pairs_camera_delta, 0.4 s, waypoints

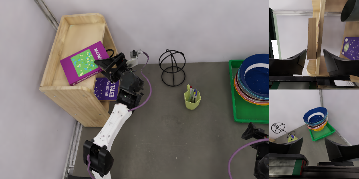R 499 158 828, 41 -77 48, 90 44 -6, 86. L -145 -101 899, -72 -60 35, 11 40 91, 64. Camera 1154, -17 -46 -87

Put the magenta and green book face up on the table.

R: position x=+0 y=+0 z=+0 | L: position x=+0 y=-2 z=+0 rotation rx=+0.4 ry=+0.0 rz=+0.4 grip=-1
